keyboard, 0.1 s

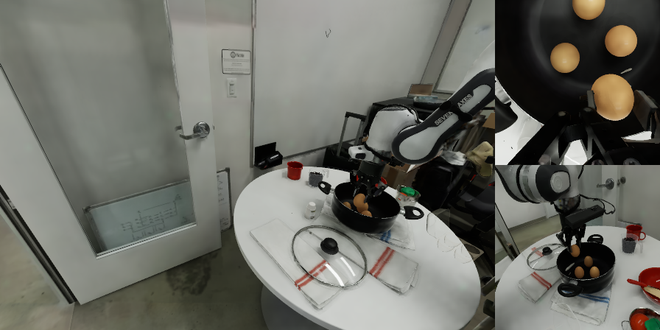R 450 466 628, -1 100 -1, 50 0 -87, 39. Camera 602, 1 47 88, 100 -2 0

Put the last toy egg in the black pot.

> f11 x39
